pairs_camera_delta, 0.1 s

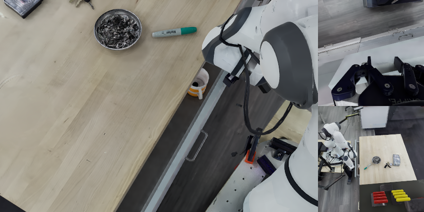R 237 -90 1232, -11 32 94, -70 65 -30, 60. Camera 1057, 0 -37 -93

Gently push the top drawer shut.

position x=-26 y=-29 z=+20 rotation rx=+5.1 ry=-7.5 rz=+6.3 grip=+1
